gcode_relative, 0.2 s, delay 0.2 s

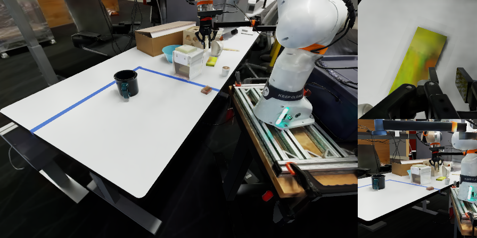R 555 175 93, -44 -9 -90, -2 100 -9, 27. Camera -529 407 466, 75 -5 -66, -5 -100 1

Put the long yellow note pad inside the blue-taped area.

G91 G1 X0.2 Y-0.2 Z0.0 A0.0 B0.0 C0.0 S27.0
